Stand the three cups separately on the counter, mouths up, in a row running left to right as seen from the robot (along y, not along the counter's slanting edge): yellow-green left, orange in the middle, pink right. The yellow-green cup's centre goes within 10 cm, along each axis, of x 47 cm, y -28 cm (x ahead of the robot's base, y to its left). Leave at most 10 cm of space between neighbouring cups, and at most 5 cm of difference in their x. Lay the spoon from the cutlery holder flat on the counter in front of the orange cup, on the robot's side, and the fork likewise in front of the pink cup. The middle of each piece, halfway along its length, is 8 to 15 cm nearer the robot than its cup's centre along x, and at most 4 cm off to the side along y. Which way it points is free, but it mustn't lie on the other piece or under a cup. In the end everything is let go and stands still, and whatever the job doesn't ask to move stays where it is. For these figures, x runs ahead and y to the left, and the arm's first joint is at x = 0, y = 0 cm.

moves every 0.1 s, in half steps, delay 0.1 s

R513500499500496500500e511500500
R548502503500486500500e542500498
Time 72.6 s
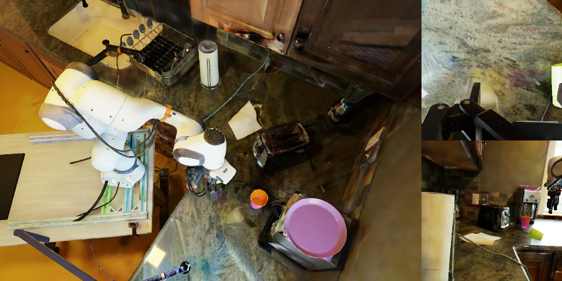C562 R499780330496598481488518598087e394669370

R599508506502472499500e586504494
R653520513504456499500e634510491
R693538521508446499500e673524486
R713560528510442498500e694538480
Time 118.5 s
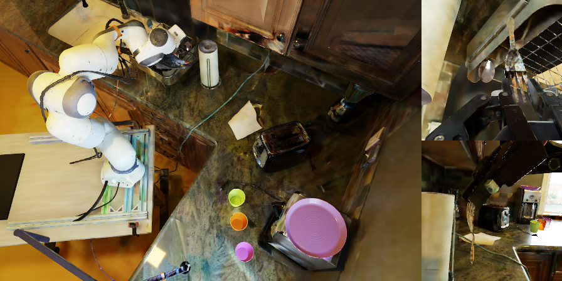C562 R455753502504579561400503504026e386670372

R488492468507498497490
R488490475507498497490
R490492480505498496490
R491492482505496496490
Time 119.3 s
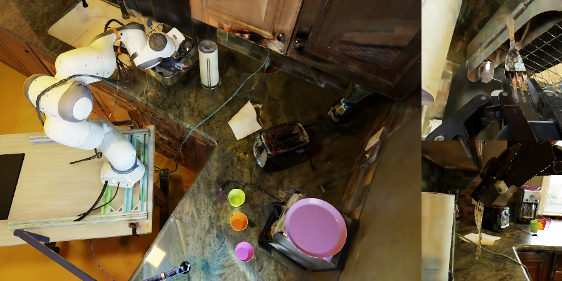C562 R455753499505577563400504503026e384670369

R496496495
hold
hold
R501502504
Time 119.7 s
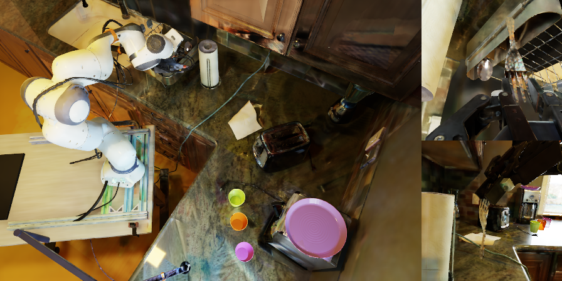C562 R454752498505576564400505503026e382671367

R501502504
R501502504
R501502504
R501502504
R501502504
R501502504
R501502504
R501500504
R501500504
R501498504
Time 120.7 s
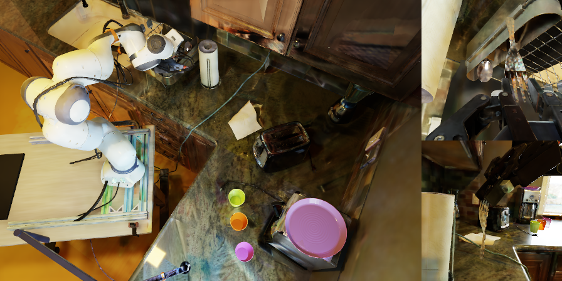C562 R454752498505577564400504503026e383671368

R501498504
R501496504
hold
hold
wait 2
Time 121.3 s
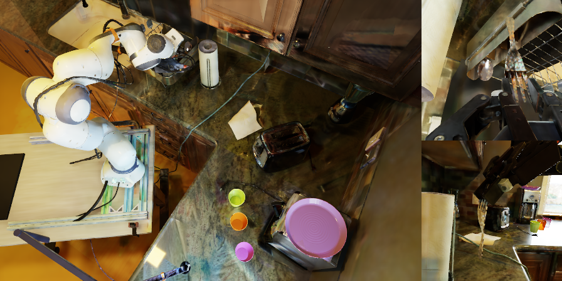C562 R454752498505576564400504503026e383671368

hold
R503502497e500500500
R515504490497502499490e501500502
R535508480494502496490e502500506
R558514467490504491490e504498509
R584522450483504485490e505498513
R605528433479506480490e507498519
R621532418477508479490e508498520
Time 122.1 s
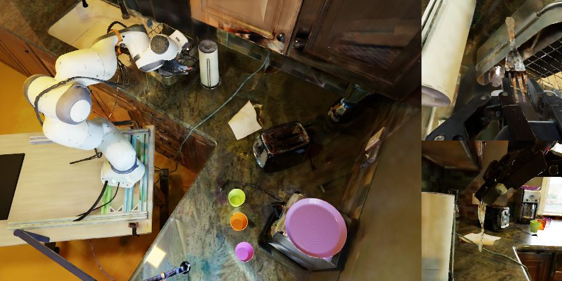C562 R462754494509578561400508504026e384670369

R633536401472508477490e511498523
R643538384469508476490e514498525
R650540366465508475490e518498523
R653542348462508474490e520498524
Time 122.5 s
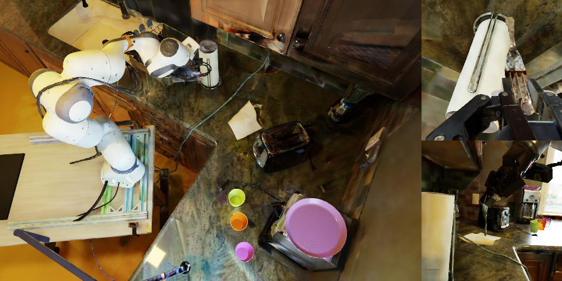C562 R481759480521584550402520506026e386670372

R653544331458508476490e524498523
R648544313454508477490e528498521
R641544296453508480490e529498519
R631544281450508481490e532498515
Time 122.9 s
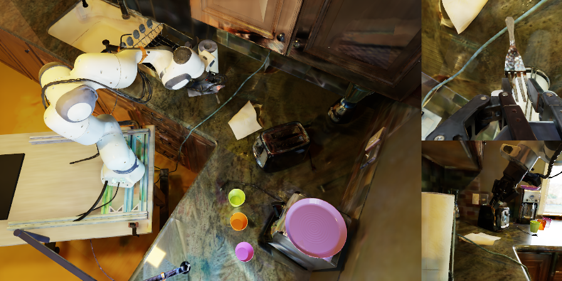C562 R505765454533589531406533505026e390670375

R620542268448508484490e533498513
R605542257447506486490e534500510
R586540249447506491490e534500506
R568540241448506494490e535500501
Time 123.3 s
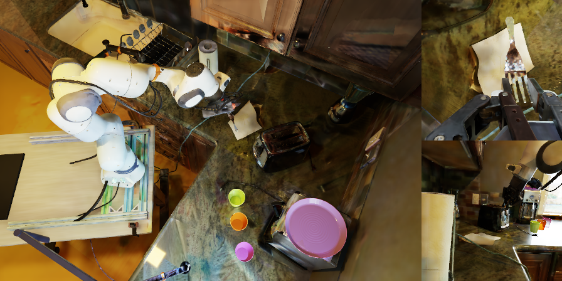C562 R523771419541591506409541498026e395669376

R550538238447506497490e535500497
R530536237449504501490e535500495
R512536240450502504490e533502491
R493534247451502506490e532502488
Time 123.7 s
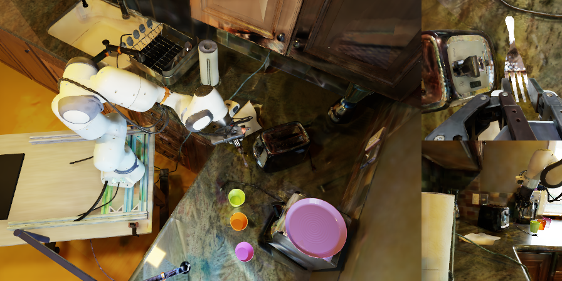C562 R531778378542589481409540488026e400669376

R477532254452500510490e529502482
R461532264456500513490e526502479
R447530278460500513490e524502478
R438528292463500515490e521502477
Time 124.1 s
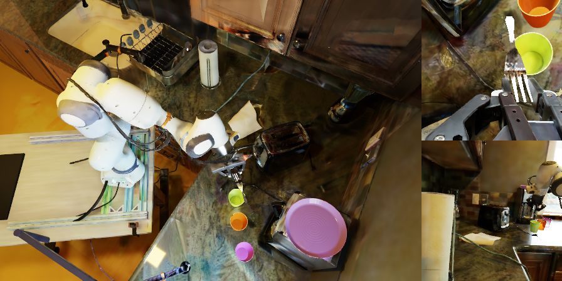C562 R527783340536584459407530479026e405670373

R429526307467498515490e518504476
R423526324470498516490e514504475
R420524340474498515490e512504476
R419522358476498516490e508502477
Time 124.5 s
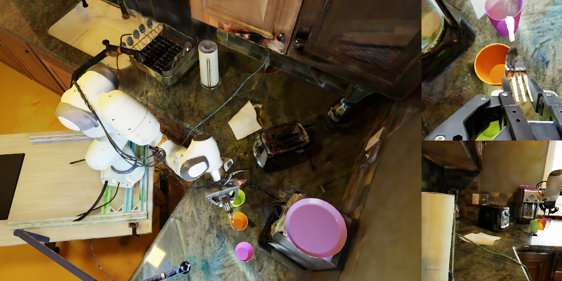C562 R517787313529579447405518474026e408670369

R421518376480500514490e507502480
R427516395483500511490e503502481
R436512413487498510490e502502484
R446508429488498507490e501502487
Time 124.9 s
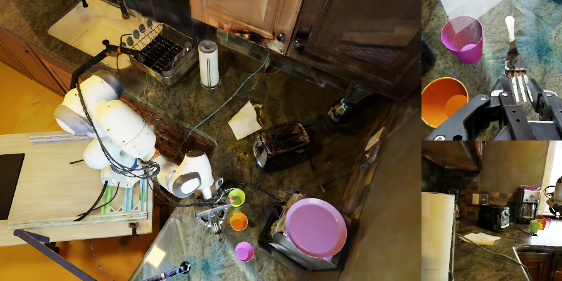C562 R504792291522575438404504471026e409671366

R457506446491500506490e501502491
R471502464494500502490e500500494
R486498480e499500498
R496496489
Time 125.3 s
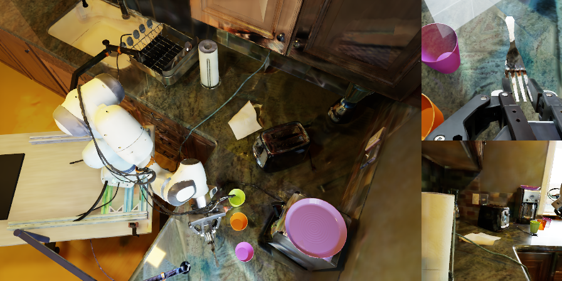C562 R497793284518574435404498471026e409671364

R500494494
R500494496
R499494496
R498494494
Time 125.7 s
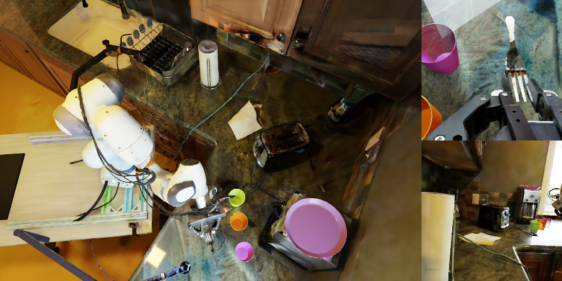C562 R497793283518574435404498471026e410671364

R498494494
R499494496
R500496500
hold
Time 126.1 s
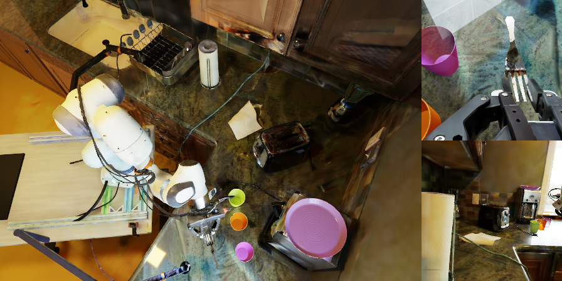C562 R497793282519573435405498470026e410671364

hold
hold
hold
hold
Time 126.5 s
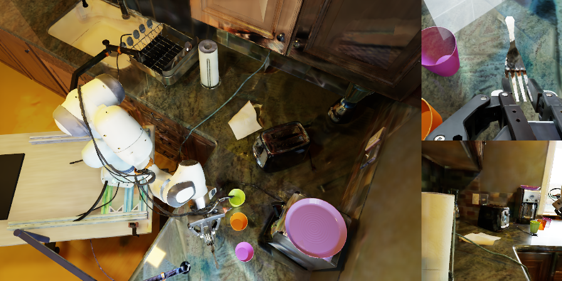C562 R497793283519573435404499471026e410671364

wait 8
R501530497
R507560495
R509574494
R515594490
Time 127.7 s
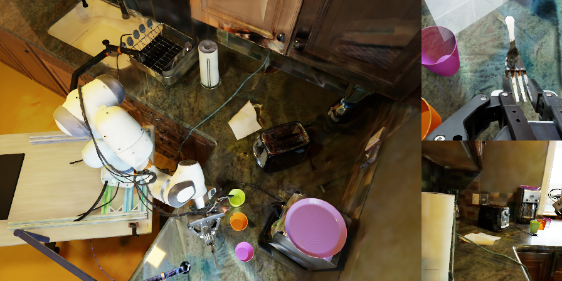C562 R497795283520572434405499470026e411672362

R526602483
R531604479
R531606481
R532604483
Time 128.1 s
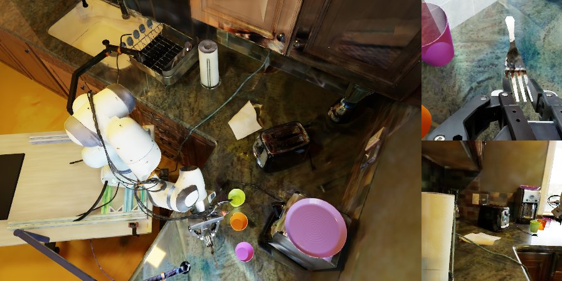C562 R497808282520573435405499470026e419675356

R527586487
R526568490
R522544491
R519524493
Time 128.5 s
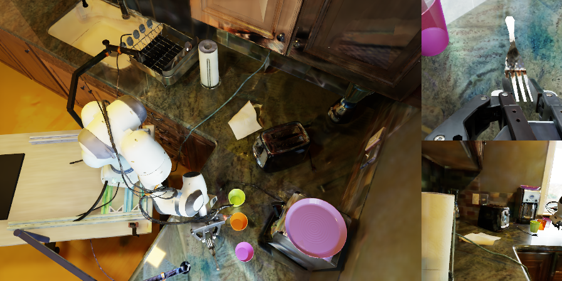C562 R498819281519574435404499470026e427679349

R517512493
R515508494
R513508495497500499522
R511510496497500499522
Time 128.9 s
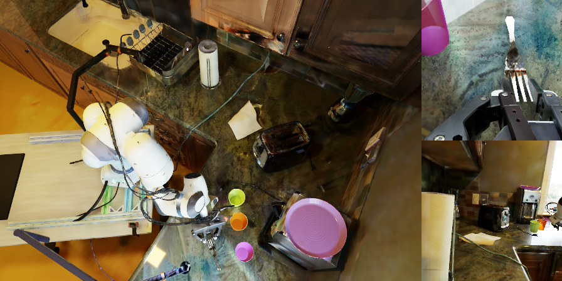C562 R499820281520574435404499471026e428680348

R510512498497500499522
R508510499498500501515
R504508500498500501506
R502504499
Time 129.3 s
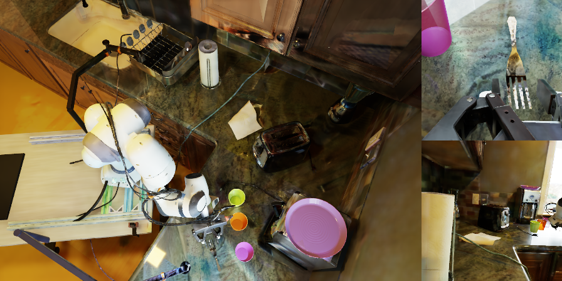C562 R501821281520573434404499470048e429681348

R494474517
R486446536
R483404539500502500509
R479370538501500502509
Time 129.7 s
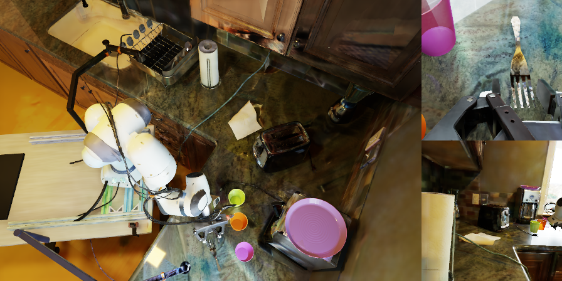C562 R502820282520572434404500471048e429680349

R475350529501500502515
R471346524501498502507
R470388522503498501506
R469434521
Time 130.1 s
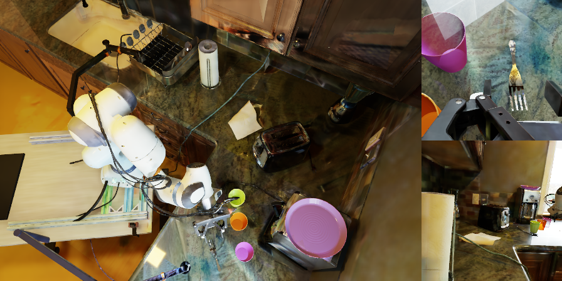C562 R503801284519571433404500472064e419674358

R471474520503496503500
R474496517506498504500
R479500512506498504500
R483498511506498504500
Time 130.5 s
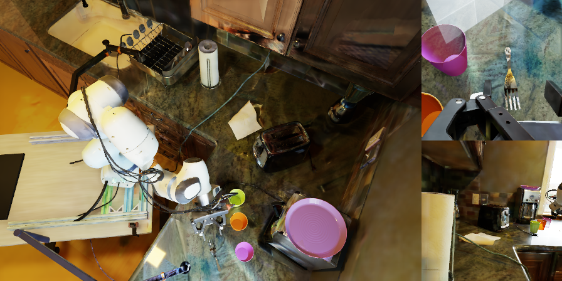C562 R501796285520571432404500472064e413672362

R486494508
R489492504
R492494501
R496496500
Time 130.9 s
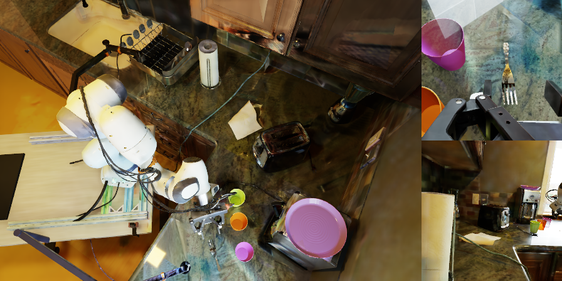C562 R500796286519573434404499471064e412671363

hold
hold
R502504499
R502504499
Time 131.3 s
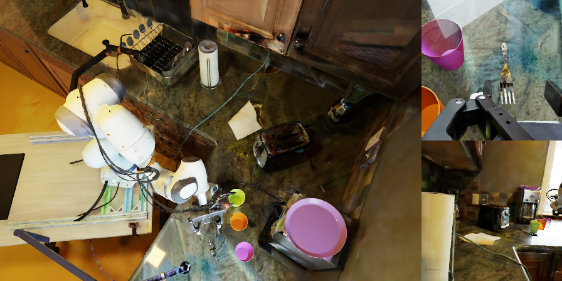C562 R499795286519573434404499471064e411671364

R502504499
R502504499
R502504499
R502504499
R502504499
R504502500e503500497
R508500503501502497500e502500499
R515494511502502495500e501500502
R523488521503504492500e498498507
R534482532505506490500e496498512
R543472543506508487500e492496518
R549464554505508485500e488496524
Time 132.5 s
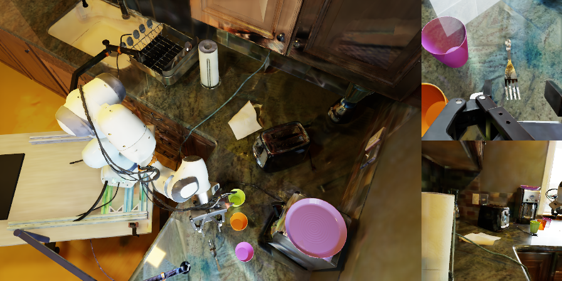C562 R501795289520574436404502473064e411671364

R552456561507510484500e483494528
R554452571509510484500e478494532
R555448579511512483500e475494535
R554446588511512483500e472494539
